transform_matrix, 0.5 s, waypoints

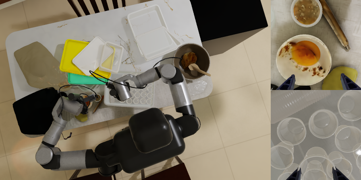R 304 33 97, 8 7 -99, 72 -70 1, 41. L 312 305 125, 1 -9 -100, -100 -9 0, 59. Camera 185 -8 1410, 8 -3 -100, -36 -93 0
right matrix: 0.691 0.719 0.076 0.304 0.715 -0.695 0.070 0.033 0.103 0.006 -0.995 0.097; gripper: 0.041
left matrix: 0.090 -0.996 0.009 0.312 -0.991 -0.090 -0.094 0.305 0.095 0.000 -0.996 0.125; gripper: 0.059

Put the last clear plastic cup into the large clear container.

right matrix: 0.693 0.717 0.071 0.302 0.714 -0.697 0.069 0.032 0.099 0.003 -0.995 0.048; gripper: 0.038
left matrix: 0.092 -0.996 0.009 0.312 -0.991 -0.092 -0.094 0.305 0.095 -0.001 -0.995 0.125; gripper: 0.060
